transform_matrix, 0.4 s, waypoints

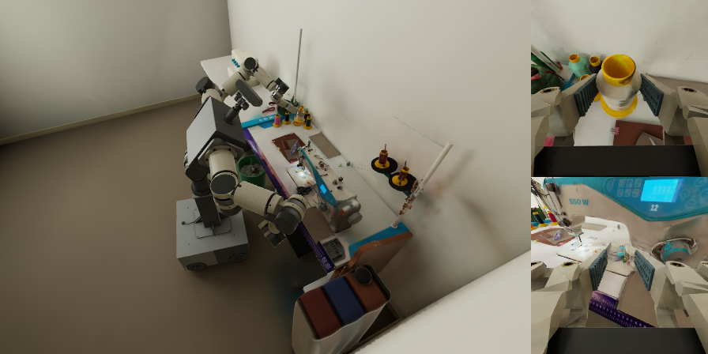R 560 -351 134, 79 51 -34, 54 -84 0, 36. L 767 333 178, 71 28 -64, 37 -93 0, 50. Base. Head 40 44. Camera 187 -1079 1254, 15 63 -76, 97 -22 0
right matrix: 0.286 0.540 0.791 0.560 0.186 -0.842 0.507 -0.351 0.940 0.002 -0.341 0.134; gripper: 0.036
left matrix: 0.599 0.366 0.712 0.767 0.233 -0.931 0.282 0.333 0.766 -0.003 -0.642 0.178; gripper: 0.050
base: 0.000 0.000 0.000
head: 0.698 0.761

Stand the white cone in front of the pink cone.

right matrix: 0.287 0.540 0.791 0.560 0.186 -0.841 0.507 -0.351 0.940 0.002 -0.342 0.134
left matrix: 0.434 0.742 0.512 0.678 0.486 -0.671 0.560 0.378 0.759 0.006 -0.651 0.174; gripper: 0.008
